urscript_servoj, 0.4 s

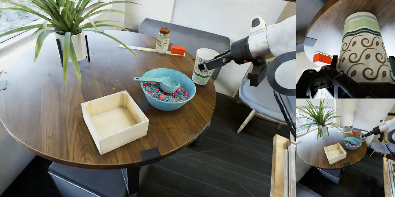R joints -1 -14 -9 -163 12 198 -12, 513 -117 79, 70 -15 -70, 22 98 0, 82. Camera 422 517 419, 32 -67 -67, -85 -51 11
servoj([-0.0166, -0.2383, -0.1571, -2.8449, 0.2041, 3.4470, -0.2029])
rq_move(17)

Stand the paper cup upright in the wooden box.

servoj([-0.2231, -0.4064, 0.0482, -2.8077, 0.2435, 3.2208, -0.2143])
